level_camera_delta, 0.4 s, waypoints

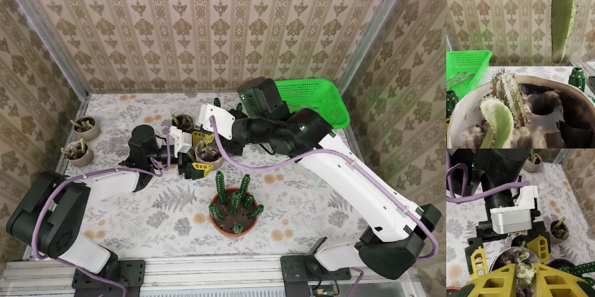R -23 497 351, -72 61 32, 17 -30 94, 10. L -32 621 377, 100 5 8, 8 1 -100, 83. Camera 840, 1 84 54, 100 -2 0

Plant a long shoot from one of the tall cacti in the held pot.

R506513506500506496496 L499500500500499501489
